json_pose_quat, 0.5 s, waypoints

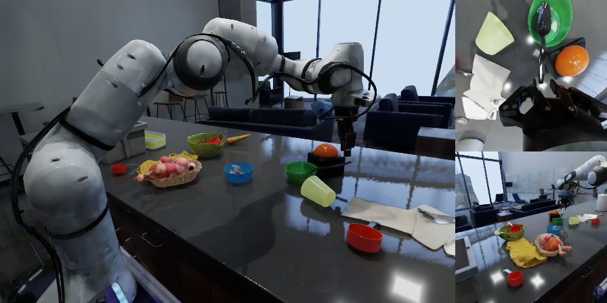R 731 -316 126, 13 -3 -99, 87 49 10, 38. Camera -110 -521 436, 70 62 -34, 64 -76 -7
{"arm": {"position": [0.731, -0.316, 0.126], "rotation": [0.064, 0.505, 0.860, 0.019], "gripper": 0.038}}

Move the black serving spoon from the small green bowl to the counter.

{"arm": {"position": [0.737, -0.315, 0.078], "rotation": [0.060, 0.499, 0.864, 0.017]}}
